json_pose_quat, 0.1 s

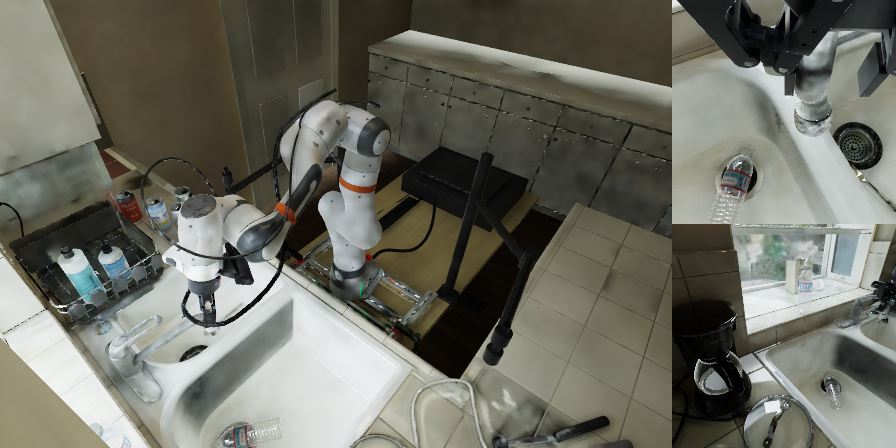R 521 -23 176, 15 -7 -99, -43 -90 -1, 50. Camera 741 616 1001, -56 -51 -66, -67 74 0
{"arm": {"position": [0.521, -0.023, 0.176], "rotation": [0.015, 0.972, -0.218, 0.081], "gripper": 0.050}}

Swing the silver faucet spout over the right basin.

{"arm": {"position": [0.497, -0.065, 0.177], "rotation": [0.013, 0.983, -0.162, 0.086]}}
